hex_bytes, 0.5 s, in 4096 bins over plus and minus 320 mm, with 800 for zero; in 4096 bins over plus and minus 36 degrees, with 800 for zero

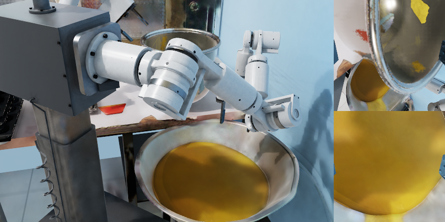R 249 638 994, -2 100 0, 85 1 -53, 94. L -128 410 1382, 70 71 -10, 70 -71 -10, 94. Camera 741, 0 51 86, 100 0 0

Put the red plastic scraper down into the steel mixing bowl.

8626C588D7EC8A77540007FD80B7FC7FC8017EF000
